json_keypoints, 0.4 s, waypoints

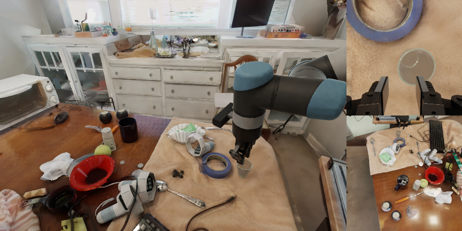R 390 60 119, -8 -21 -98, -25 -94 22, 28. Camera 370 510 511, 46 -72 -52, -85 -53 -1
{"arm": {"points": [400.0, 84.9, 236.5, 396.2, 82.7, 114.2, 384.0, 37.8, 124.7]}}

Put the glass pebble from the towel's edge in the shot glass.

{"arm": {"points": [533.4, 111.4, 238.9, 530.1, 118.5, 116.8, 525.3, 71.4, 123.5]}}
